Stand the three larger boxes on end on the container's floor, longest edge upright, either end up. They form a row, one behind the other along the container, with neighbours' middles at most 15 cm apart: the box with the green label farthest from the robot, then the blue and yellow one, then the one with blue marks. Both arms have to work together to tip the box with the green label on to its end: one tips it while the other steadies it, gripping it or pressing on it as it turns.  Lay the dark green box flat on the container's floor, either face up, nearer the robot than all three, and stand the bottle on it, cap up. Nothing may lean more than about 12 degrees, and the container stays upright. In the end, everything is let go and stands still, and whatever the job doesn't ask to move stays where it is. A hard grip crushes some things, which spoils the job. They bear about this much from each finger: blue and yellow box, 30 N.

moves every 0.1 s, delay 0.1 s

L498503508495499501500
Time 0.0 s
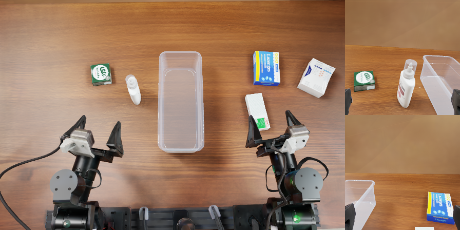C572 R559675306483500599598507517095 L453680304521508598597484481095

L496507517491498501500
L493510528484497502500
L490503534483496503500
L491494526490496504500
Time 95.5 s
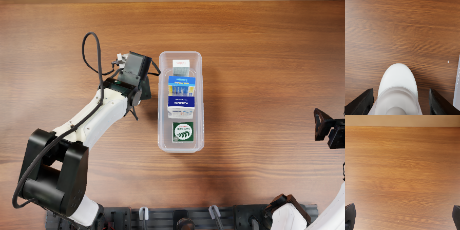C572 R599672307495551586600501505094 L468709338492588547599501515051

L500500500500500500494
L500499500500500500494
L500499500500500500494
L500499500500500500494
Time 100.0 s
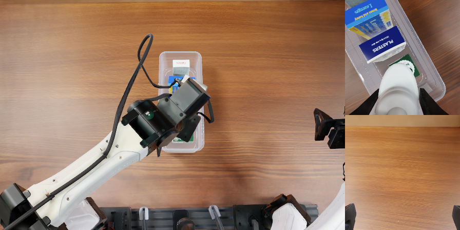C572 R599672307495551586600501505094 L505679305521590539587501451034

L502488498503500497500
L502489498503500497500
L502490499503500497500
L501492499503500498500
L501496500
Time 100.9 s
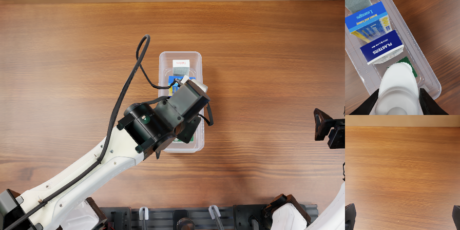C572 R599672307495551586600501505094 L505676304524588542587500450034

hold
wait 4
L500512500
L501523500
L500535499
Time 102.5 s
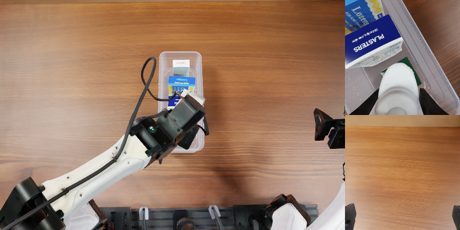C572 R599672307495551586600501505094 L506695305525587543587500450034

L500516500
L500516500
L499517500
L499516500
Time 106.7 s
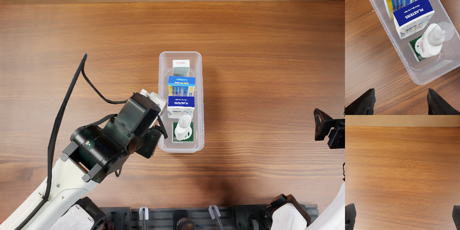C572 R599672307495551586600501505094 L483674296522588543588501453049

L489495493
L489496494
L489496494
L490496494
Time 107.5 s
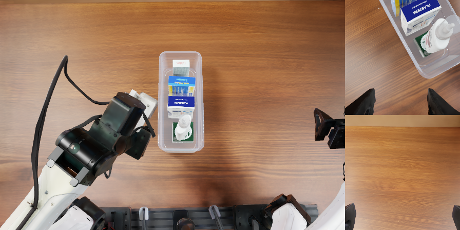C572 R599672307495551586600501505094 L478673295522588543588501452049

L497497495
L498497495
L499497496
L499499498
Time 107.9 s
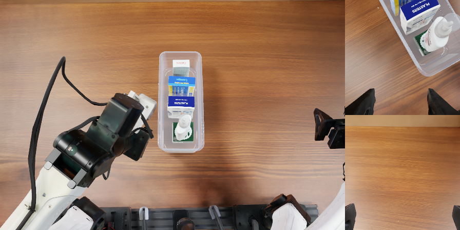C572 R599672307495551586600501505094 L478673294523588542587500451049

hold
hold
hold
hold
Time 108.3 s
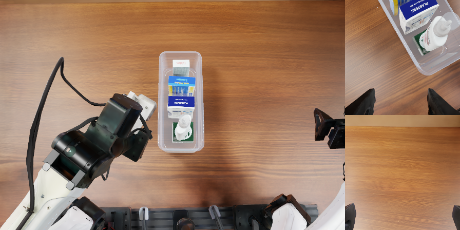C572 R599672307495551586600501505094 L478672294524588542587500451049

hold
hold
hold
hold
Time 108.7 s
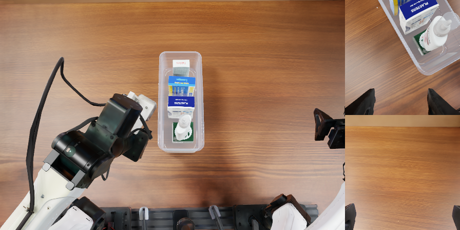C572 R599672307495551586600501505094 L477672294524588542587500451049

hold
hold
hold
hold
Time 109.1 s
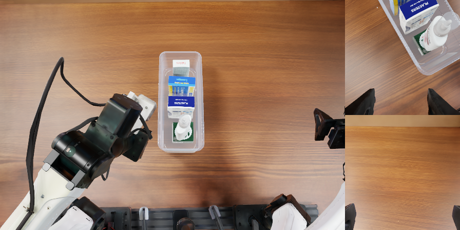C572 R599672307495551586600501505094 L477672294524588542587500451049

hold
hold
hold
hold
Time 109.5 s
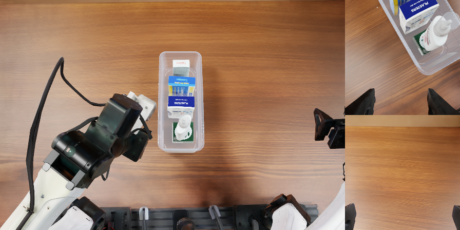C572 R599672307495551586600501505094 L477672294524588542587500451049

done
